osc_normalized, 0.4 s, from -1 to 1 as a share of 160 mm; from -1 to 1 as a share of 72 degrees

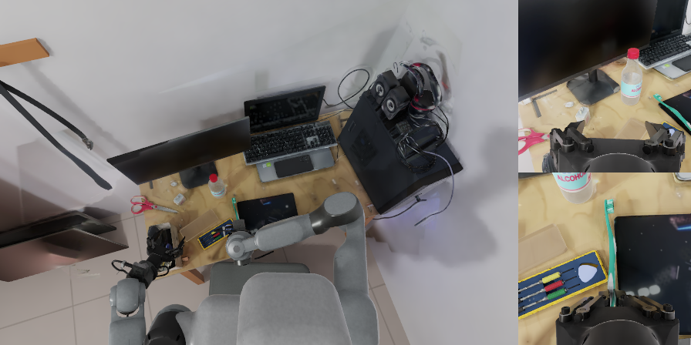R 345 98 47, 33 10 -94, 20 -98 -4, 9. L 302 328 217, 79 -22 -58, -29 -96 -2, 89. Camera 72 9 1406, 37 1 -93, 2 -100 0

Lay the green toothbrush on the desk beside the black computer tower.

[0.067, -0.281, 0.005, 0.000, 0.000, 0.000, 1.00, 0.000, 0.000, 0.000, 0.000, 0.000, 0.000, -1.00]
